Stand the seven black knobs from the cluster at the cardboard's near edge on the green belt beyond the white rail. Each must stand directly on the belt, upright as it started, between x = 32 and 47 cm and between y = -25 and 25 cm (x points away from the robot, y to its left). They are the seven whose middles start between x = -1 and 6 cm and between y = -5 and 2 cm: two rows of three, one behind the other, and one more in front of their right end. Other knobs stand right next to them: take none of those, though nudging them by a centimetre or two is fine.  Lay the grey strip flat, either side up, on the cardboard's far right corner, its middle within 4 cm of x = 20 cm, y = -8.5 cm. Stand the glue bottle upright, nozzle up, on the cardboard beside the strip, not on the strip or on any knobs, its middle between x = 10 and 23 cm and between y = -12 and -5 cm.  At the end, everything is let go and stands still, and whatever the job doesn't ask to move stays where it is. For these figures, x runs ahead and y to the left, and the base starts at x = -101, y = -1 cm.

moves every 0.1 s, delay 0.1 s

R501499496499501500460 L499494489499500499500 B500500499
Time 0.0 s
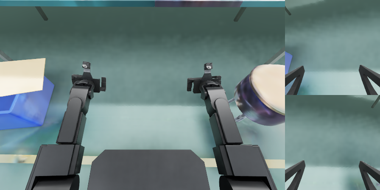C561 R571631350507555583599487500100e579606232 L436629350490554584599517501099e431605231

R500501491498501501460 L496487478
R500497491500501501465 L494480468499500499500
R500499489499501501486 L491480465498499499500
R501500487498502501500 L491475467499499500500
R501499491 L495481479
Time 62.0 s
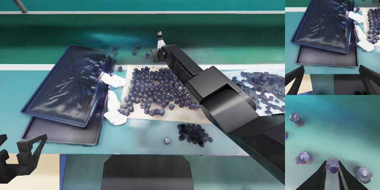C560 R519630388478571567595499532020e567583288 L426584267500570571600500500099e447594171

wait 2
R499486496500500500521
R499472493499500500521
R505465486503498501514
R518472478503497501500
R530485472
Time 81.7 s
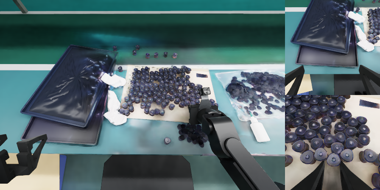C560 R554629308493571570599499511028e598600210 L426584267500570571600500500099e447594171

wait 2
R501499500
R503499500
R503499502
R504499504
R504499507
R503498508
R503498505
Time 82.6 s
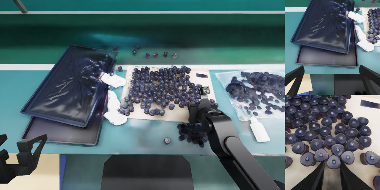C560 R553629309492571570599500511028e598600211 L426584267500570571600500500099e447594171

R502499502
R502500500
R502499501
R502499500
R502499501
R502499501
R502499500500500500495
R502499501500500500495
R502499501501500500490
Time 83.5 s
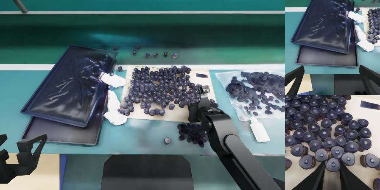C560 R553629310492571570599500511024e598600212 L426584267500570571600500500099e447594171

R502499501501500500490
R502499500500500500490
R502499500500500500491
R502499500500500500495
R501499500500500500495
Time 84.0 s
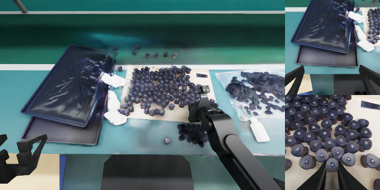C560 R553629310492571570599500512019e599600212 L426584267500570571600500500099e447594171

R501488498500500499495
R501477496500500499505
R501466499
R501458504503499500500
R502466521504498500500
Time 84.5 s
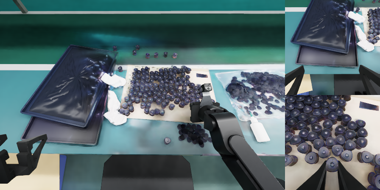C560 R553624308492574567599500512019e599600213 L426584267500570571600500500099e447594171

R501477535504497500500
R503488539502497500500
R506498538501498499500
R507504537500498498500
R506504538499498498500
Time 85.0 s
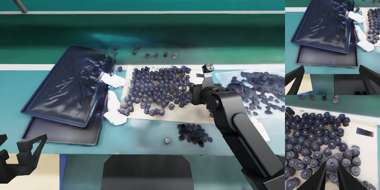C560 R553615324487570570599501517019e600600227 L426584267500570571600500500099e447594171

R505502524
R504502524500499499500
R501504529499497499500
R504504538499497499500
R502499527
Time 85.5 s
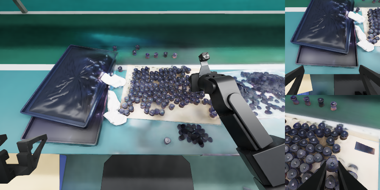C560 R554616339485571569598500521019e600598239 L426584267500570571600500500099e447594171

R502505522e495498518
R499507527499497499500
R499505538499497500500
R497498527
R495504523499498501500
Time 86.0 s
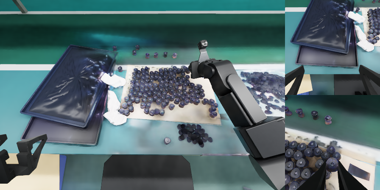C560 R557615354484570570597498523019e600595252 L426584267500570571600500500099e447594171

R492508526498496501500
R495508536498497500500
R495499526
R494505523499498500500
R492509526498496500500
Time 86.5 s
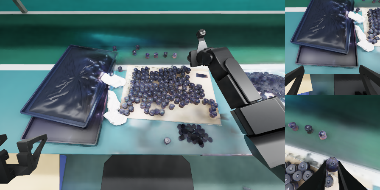C560 R558615367482570569596498527019e598590264 L426584267500570571600500500099e447594171

R494509535498497500500
R496499526
R495510520498498500500
R492519518498497500500
R494524519497498500500
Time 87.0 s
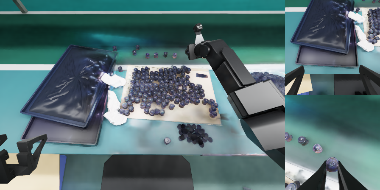C560 R558618380479570569595498531019e595585274 L426584267500570571600500500099e447594171

R494513519
R496509511
R494512503
R492514500
R491514499
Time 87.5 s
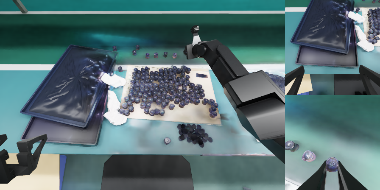C560 R558624386478570568595500531019e592582280 L426584267500570571600500500099e447594171

R491511500
R492508501
R492508501
R491508501
R491507500
